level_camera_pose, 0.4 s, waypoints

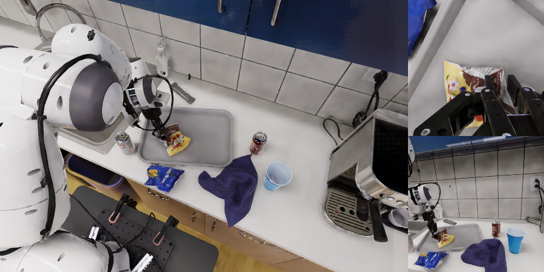R -184 832 532, 17 95 -26, -51 31 80, 23. Camera 1003, 0 84 54, 100 0 0
R454708383517595474449531580023

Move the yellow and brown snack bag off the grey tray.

R458706386517595474447531579022
